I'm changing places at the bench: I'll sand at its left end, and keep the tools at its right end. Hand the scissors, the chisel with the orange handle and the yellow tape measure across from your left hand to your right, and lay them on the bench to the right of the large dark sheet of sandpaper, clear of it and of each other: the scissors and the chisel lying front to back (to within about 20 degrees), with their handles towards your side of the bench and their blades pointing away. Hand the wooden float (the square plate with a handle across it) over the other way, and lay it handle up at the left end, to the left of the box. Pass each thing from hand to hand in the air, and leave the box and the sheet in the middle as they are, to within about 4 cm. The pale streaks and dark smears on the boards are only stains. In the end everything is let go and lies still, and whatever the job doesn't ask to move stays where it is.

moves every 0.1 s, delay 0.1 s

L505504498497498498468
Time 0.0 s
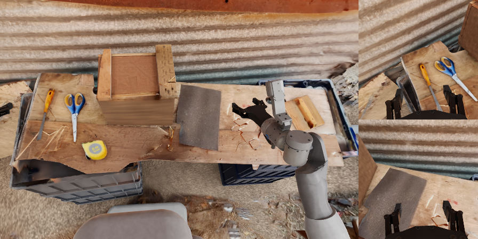C565 R575673346476557579596499529073e618662223 L382671333524556579595504469072e382672214

L509508496494497497468
L521516495489494495480
L529523494484491493496
L537536494478489495500
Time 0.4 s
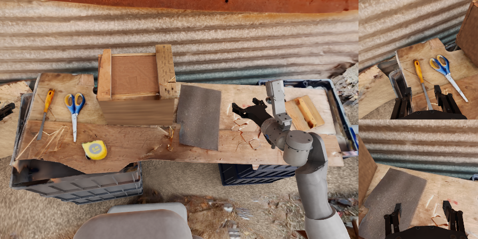C565 R575673346476557579596499529073e618662223 L387674332523562576597494475041e380669214

L545548495472485494500e475444517
L554559501468482497500e481453541
L559567504465479500500e493475565
L559574510465477505500e507493583
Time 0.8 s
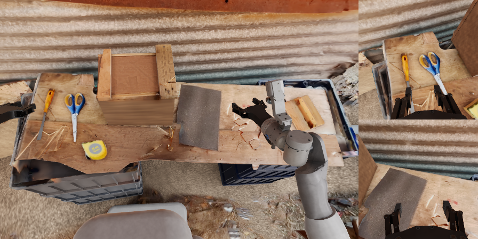C565 R575673346476557579596499529073e618662223 L399682336520571568598485486041e375659218

L560578516465476509500e521505598
L557577518468479513500e529510597
L553571519473483516500e535509592
L541557514481490514500e529504568
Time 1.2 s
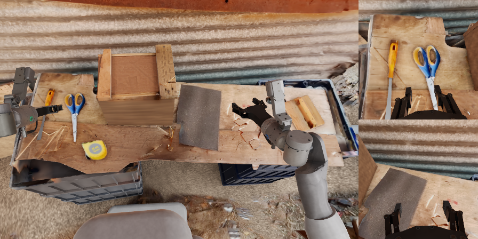C565 R575673346476557579596499529073e618662223 L414706343499588548598492516041e380662238

L525538509492497508500e517499535
L504520504498499503500
L499513500
L501506501
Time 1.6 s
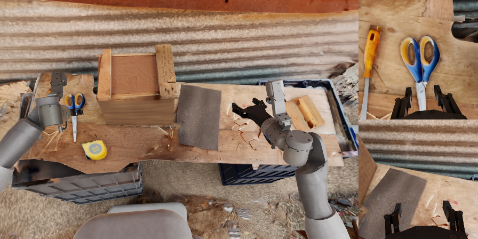C565 R575673346476557579596499529073e618662223 L420716345492591542598500519041e386663251

L501503500e497494501
Le497494501
L498499500
hold
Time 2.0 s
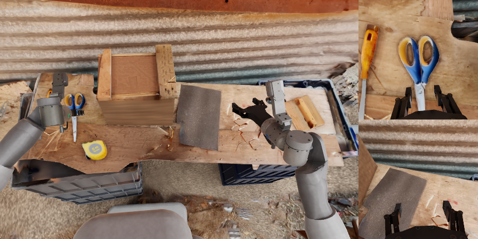C565 R575673346476557579596499529073e618662223 L421717345492591541598500519041e386662251

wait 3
L499503500
L498505500
L496507499
L497507499e496492500
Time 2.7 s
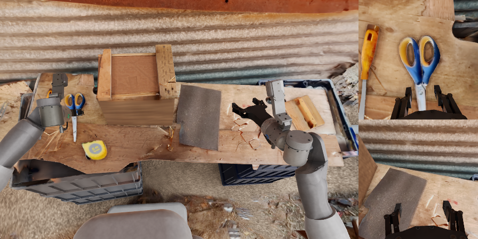C565 R575673346476557579596499529073e618662223 L420718345492591542598500519041e386661251

L499508500e496490501
L498506501
L499506501
L499506500
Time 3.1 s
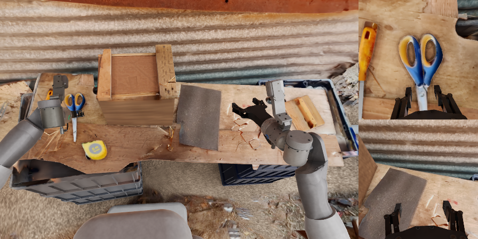C565 R575673346476557579596499529073e618662223 L420721345492591541598500519041e385659251

L500508500
L501507500e498495502
L501505499500499500460e498494502
L500500500500500500460
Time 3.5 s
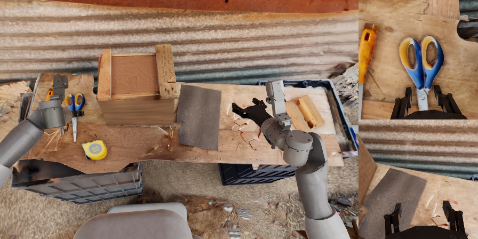C565 R575673346476557579596499529073e618662223 L419722346491590543598500520034e385659251

L500500500500500500474
L499501500500500500475
L499501500500500500476
L499501500500500500476
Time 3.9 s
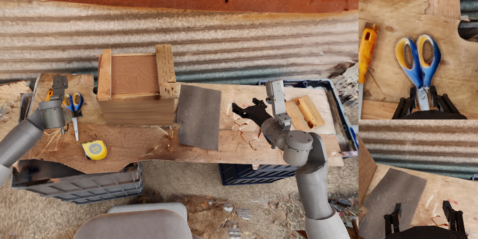C565 R575673346476557579596499529073e618662223 L419722346492590543598500520026e384658251

R498500496502497500486 L499494500
R496500491503495499486 L500488499
R491501482505490498491e505488475 L500476496500503501490
R486500476507485498500e504487468 L501467492501505500490
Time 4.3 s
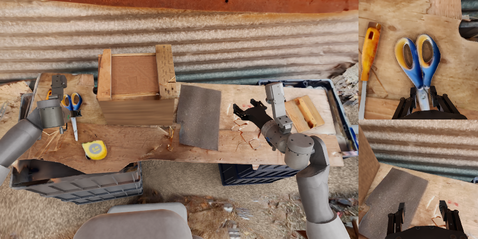C565 R573672343472553580594497535060e619661219 L419720345491591541598501520024e383656250

R483505470506483495500 L501466479501512500479
R480504469507481494500 L502471466500519501500e478473468
R477503470507480494500 L505479454500525501500e476471456
R500500500500500500500 L500500500500500500500
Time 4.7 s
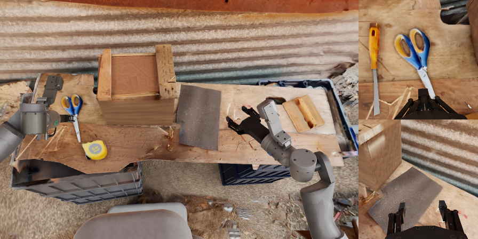C565 R565672332454547575580485558059e619657208 L420708334500591542600501498000e377649243

R500500500500500500500 L500500500500500500500
R494498494503494498500 L507496491500509499500
R497502495 L499496493500503501500
hold
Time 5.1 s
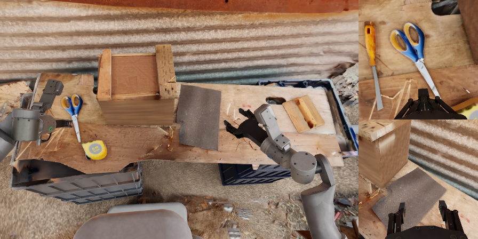C565 R563672331452546574578483561059e619656206 L419707332502591542600501493000e375647239

L503499500
L502499500
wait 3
L501501502500498500540
L501503504500495499540
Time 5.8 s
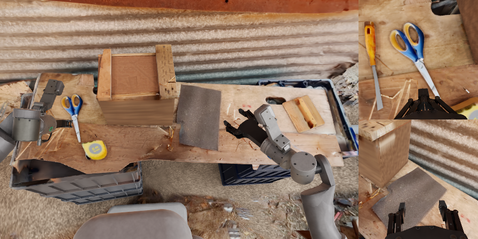C565 R563672331452546574578483561059e619656206 L420707332502591542600501493005e375647240

L501507509500491499530
L499509512500487500510
L502513514500484500500
L502515515500482500500
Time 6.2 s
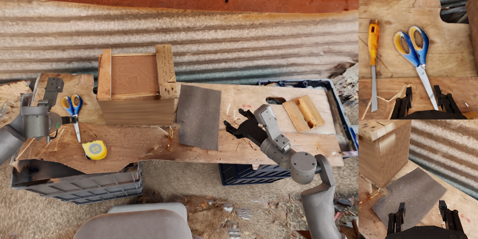C565 R563672331452546574578483561059e619656206 L420709336496590543600500509040e378649244

L502518513499484499500e511505520
L501519511499486499500e510502518
L499513508499490500500
L500510504499494500500
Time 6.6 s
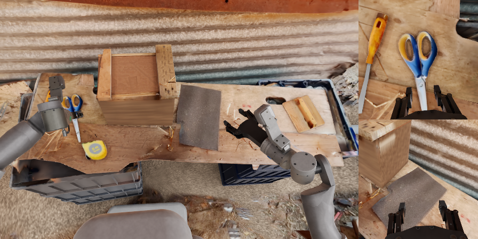C565 R563672331452546574578483561059e619656206 L421715341488590541595499531040e382652251

L498505502500497501500
L498503500
L499502499
hold
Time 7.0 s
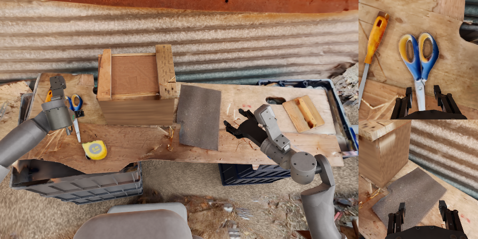C565 R563672331452546574578483561059e619656206 L421717342485590540594500534040e383653253

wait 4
L498503500
L497505500
L496506500
L497504500
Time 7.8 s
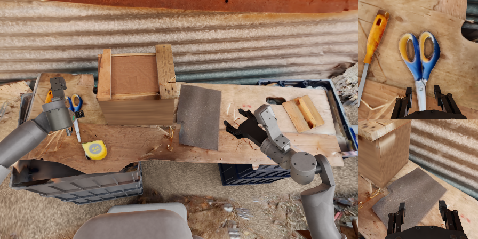C565 R563672331452546574578483561059e619656206 L421718342485590540594500534040e383653253

L498505500
L498506500e499493502
L499507500e499492502
L497504501
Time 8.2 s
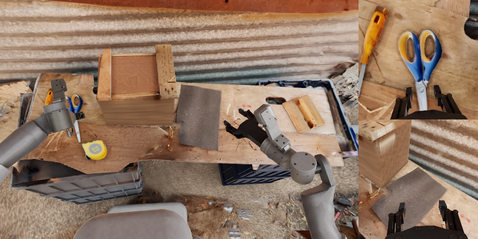C565 R563672331452546574578483561059e619656206 L421721342486591540594500534040e383653253

L498504501
L499505501
L500500500
L500500500
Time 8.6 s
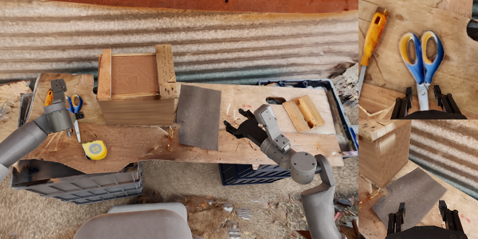C565 R563672331452546574578483561059e619656206 L420722343485590541594500534040e383652253

L500499500
hold
hold
L500500500500500500460
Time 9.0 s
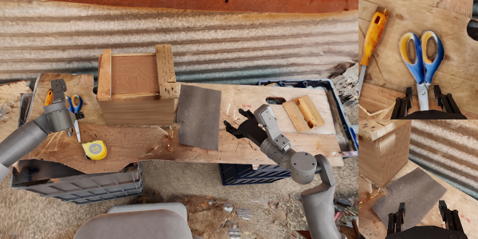C565 R563672331452546574578483561059e619656206 L420722343485590540594500534040e383652253

L500501500500499500460
L500501500500499500475
L500500500500500500481
L500500500500500500482
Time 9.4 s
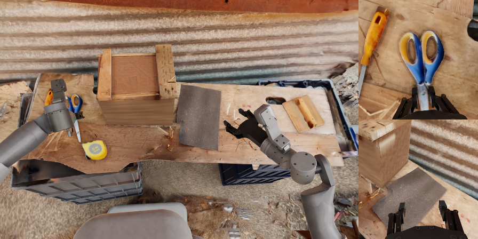C565 R563672331452546574578483561059e619656206 L420722343485590540594500535020e383652253

L500500500500500500482
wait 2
R500501497501499499500 L500494500
R499503493502497498500 L500488500
R494506487502492498500 L500475496500502500490
R491507483502489497500 L500465493501505499490
R488508484501487496500 L501463480501512499490
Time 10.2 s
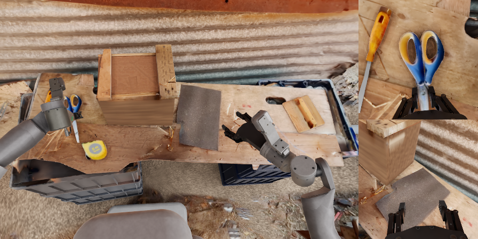C565 R561673327447546571571479567059e618656204 L420716340486591539594501533020e382650251

R484508486501485495500 L501465466500518499490
R483507488500484495500 L504472455500524498490
R482507488499483496500 L507478448500528498490
R482506490499483495500 L512486448500529498490
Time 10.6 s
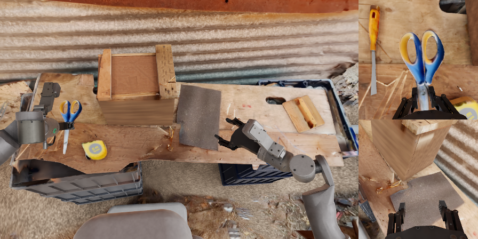C565 R553675320434549558552474581059e621651206 L421705325501592540600498503020e374642237

R481505491498483495500 L517492451500529498490
R481504492499483496500 L525497459501530498490
R481504493499483496500 L531499466501530498490
R480504493498483496500 L540500476502530498490
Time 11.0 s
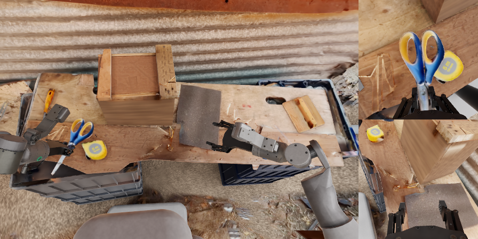C565 R544677316425554538528473592059e625642217 L430702306521591535591495459020e370635222

R480504493498483495500 L547500487503529498490
R481506494499485495500 L556500498504529498490
R481507495499486496500 L561499507506529499490
R482510498499491497500 L564497515508528499490
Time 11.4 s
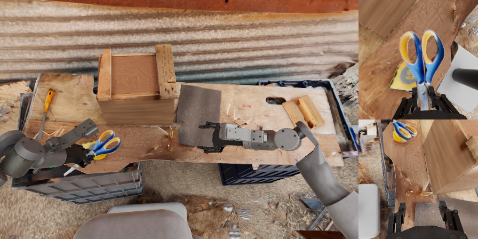C565 R535678313421558518503474596059e626628231 L450702302537589528565497424020e371639229

R483513500499495497500 L564495520509526499490
R484515500499497499500 L564494522510525500490
R485516502 L564494523511524501490
R487516502 L559495520512522502490
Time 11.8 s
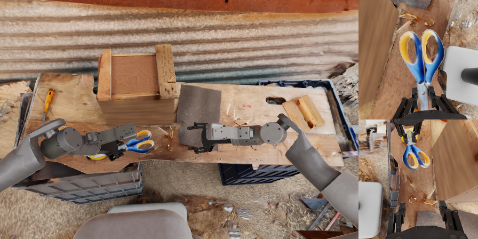C565 R527683313421559512495474596059e623618242 L476701310547585524531509406020e380644250

R487514502 L553496517512520503490
R491511502 L537497510509514502490
R494507501 L525497506506509501490
R498503502 L511499504503504501490
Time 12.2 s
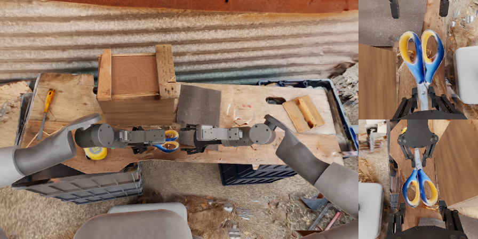C565 R522688313421560512495475597059e621615248 L496700315551583524507524403020e390643265

L504499501
R501500502
R500500502
R500500502
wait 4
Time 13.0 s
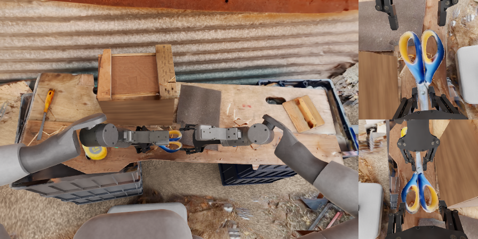C565 R522688314421560512495475597059e620614250 L498699315551583524505525403020e392643267

R499501502
R497503503500500499500
R493506505
R490509507499500498500
R489512506
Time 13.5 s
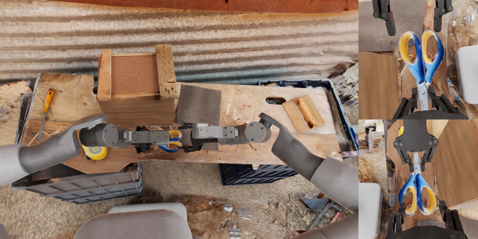C565 R520690316421561512495475597059e619614253 L498699315551583524505526403020e392643267

R489513505500500498500e493507515
R490513503e496511511
R491512502
R495510501
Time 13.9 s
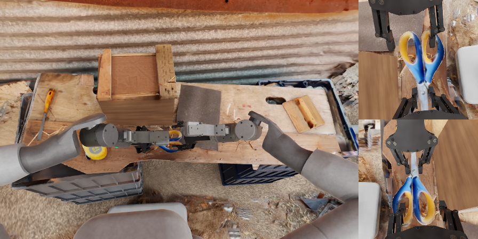C565 R516694318423562512495475597059e616615259 L498699315551583524505526403020e392643267

R497506500
R498502500500499500460e502509500
R499501500500499500460e503510498
R500501500500501500460
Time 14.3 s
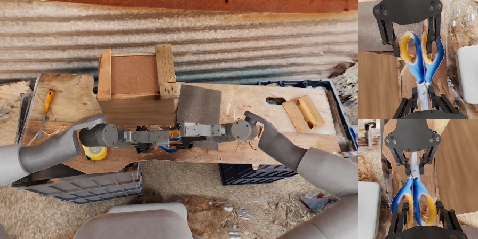C565 R514696318423562511494475597049e615616261 L497699315551583525505526403020e392643267

R500501500500501500460
R501501500500500500460
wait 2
L500499500500500500525
L499499500500500500525
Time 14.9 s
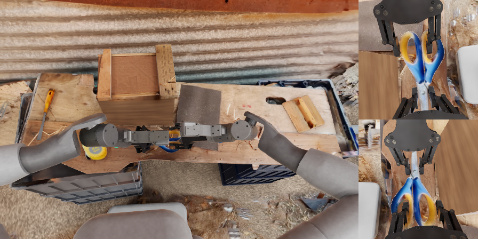C565 R514696318422562512494475597049e616617260 L497699315550583525505526404022e392643267

L497494499500500500520
L496490497
R507499498500503500490 L486483496500497500500
R515497496501506501490 L477478494499495500500
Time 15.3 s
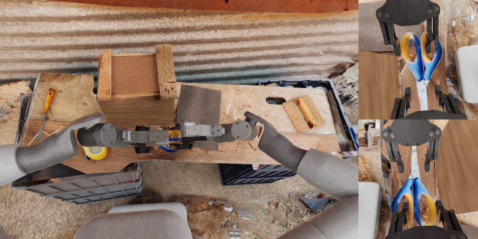C565 R515697318423562512495475597048e617618258 L496696314551583524505525403044e390641265

R529493491502512503490 L461483497498488499489
R542491488503516504490 L450491499498482498489
R552489486503520506490 L439502502497477498493
R557488485503523508490 L434507504496475497500
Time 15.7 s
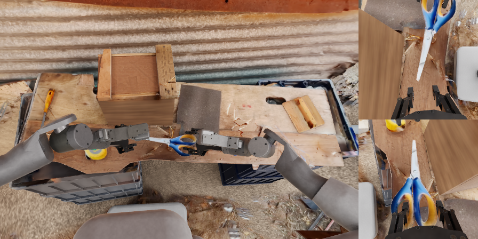C565 R530695314425560529514472595048e624626236 L479691314547583531525522406034e381639254

R559488487504525509490 L431510509495474498500
R560488490504526508490 L432510513495473498500
R563492491502526508490 L432510519495473498500
R564494492502526508490 L431511523495474498500
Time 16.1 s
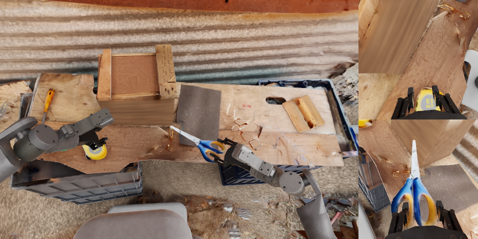C565 R556691309435550557549471582048e619644196 L453694318537583541559514420034e373639237

R565496495502527508490 L433511527495474498500
R565498498501527508490 L435511529495474498500
R566501504499526509490e472518476 L437512532495474499500
R566503508498526509490e479521487 L438512534494475499500
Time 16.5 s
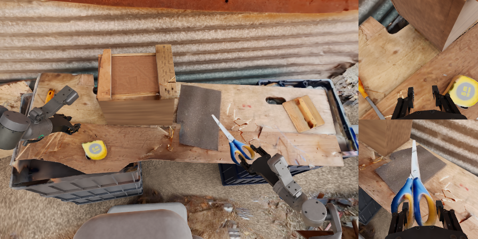C565 R583691306456542579580478556048e605648176 L426699331522586546585506447034e372639233

R563505516497526509490 L440513534494475498500
R561510520495525508490 L440512535495475498500
R552516527492522506490 L449516529496479499500
R544522533490519506490 L457519524496482499500
